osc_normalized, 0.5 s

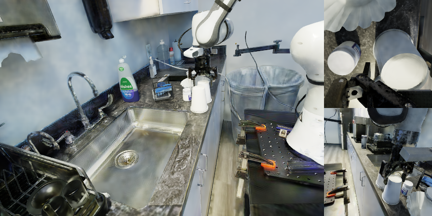R 404 -260 86, 0 -1 -100, -100 5 0, 88. Camera 277 564 431, 37 -80 -48, -93 -35 -14

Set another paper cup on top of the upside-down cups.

[0.044, 0.402, 0.116, 0.002, -0.002, -0.002, -0.99]
